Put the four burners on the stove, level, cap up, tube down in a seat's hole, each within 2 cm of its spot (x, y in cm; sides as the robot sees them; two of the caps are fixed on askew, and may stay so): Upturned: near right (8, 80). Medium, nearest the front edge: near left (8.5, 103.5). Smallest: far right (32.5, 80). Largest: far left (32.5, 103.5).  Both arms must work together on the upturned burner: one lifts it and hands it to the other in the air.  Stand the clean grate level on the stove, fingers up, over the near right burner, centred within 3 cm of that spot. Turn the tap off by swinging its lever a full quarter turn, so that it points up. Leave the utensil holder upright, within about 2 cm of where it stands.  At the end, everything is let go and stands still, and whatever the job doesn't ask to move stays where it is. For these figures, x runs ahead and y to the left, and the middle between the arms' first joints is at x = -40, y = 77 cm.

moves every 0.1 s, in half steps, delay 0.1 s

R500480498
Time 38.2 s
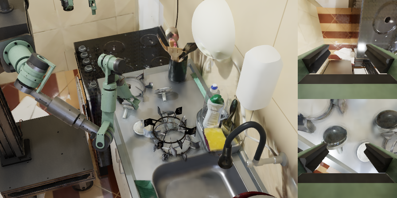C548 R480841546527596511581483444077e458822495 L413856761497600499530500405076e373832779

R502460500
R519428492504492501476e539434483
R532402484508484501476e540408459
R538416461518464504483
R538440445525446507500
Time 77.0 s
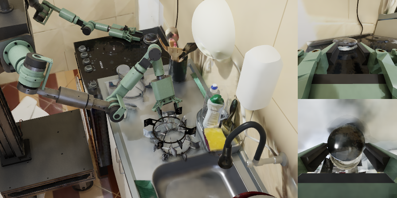C548 R528855540523586454589500545075e461827538 L491888739596509474473501404041e338851771

R502504498
R500504498
R500504498
hold
hold
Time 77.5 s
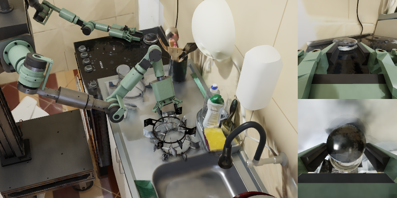C548 R528856539523586454589500545075e460827538 L491888739596509474473501404041e338851771

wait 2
R500500500500500500481
R500500500500500500481
R500500500500500500484
R500500500500500500484
R500500500500500500484
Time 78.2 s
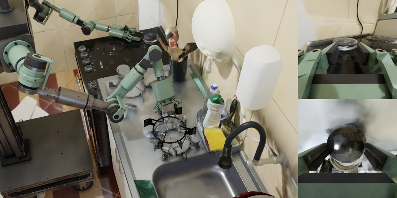C548 R528856539523586454589500545073e461827539 L491888739596509474473501404041e337851772

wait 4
R498488512 L483492506
R497476524 L466486510
R486460545506500501490 L455462474502514502500
R476448559512498500490 L452438437502526502500
R456438573526498500490 L461428416504534503500
R439434581538498501490 L469424403505538505500
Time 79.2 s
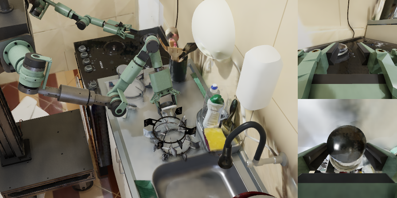C548 R524847550523589460589497545073e462823545 L481878730592511461461500408041e333844781

R434438588542498504490 L473418402506540503500
R433442592542498504490 L475418400504540503500
R434456600538498505490 L475420400506538503500
R435470606535498507490 L477412400504540501500
R438484613535498509490 L477416400504540503500
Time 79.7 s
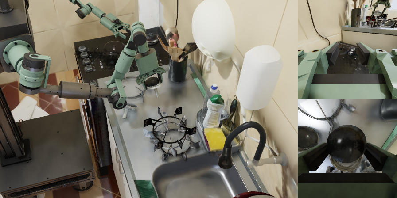C548 R505832578519598499589483542073e460818559 L472856699567517428427500432041e353816799

R440494617533498512490 L475416398506540501500
R440498617531498512490 L477412400506540501500
R438496617531496510490e458508555 L477412398504540501500
R438496615531496510490e457512547 L482422411504534499500e585414469
R440496615531496512490 L484434425504528499500
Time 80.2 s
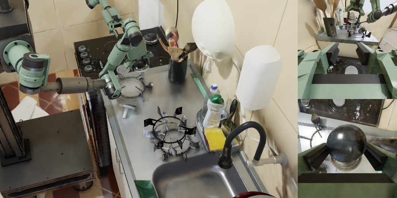C548 R488830609509595529591480538073e449819576 L465834673538521410408499461041e378790799

R440496615531498512490 L489458448502520498500
R438496615531498510490 L494474469500512498500
R438496615531498510490e450526526 L496488485
R438496613531498512490e456532510 L499496496
R449496594525496509490
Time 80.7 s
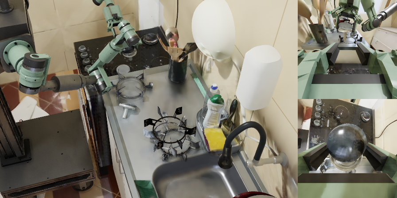C548 R474829637500585553592480532073e436823586 L463828665529522407404500471041e387781795

R457496581521498507490
R470498555516498504490e481522493
R482500532510498503490e503522478
R492500513
hold
